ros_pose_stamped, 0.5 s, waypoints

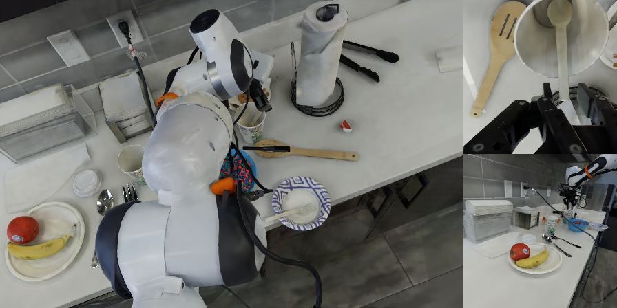R 694 -268 136, 0 -33 -94, 100 6 -2, 34. Camera 95 -143 954, 50 0 -87, -21 -97 -12
pose: {position: {x: 0.6940, y: -0.2682, z: 0.1355}, orientation: {x: 0.673, y: 0.720, z: -0.122, w: 0.115}}
gripper: {position: 0.0340}

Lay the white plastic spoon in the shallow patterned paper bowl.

pose: {position: {x: 0.6938, y: -0.2679, z: 0.1349}, orientation: {x: 0.679, y: 0.713, z: -0.123, w: 0.124}}
gripper: {position: 0.0005}
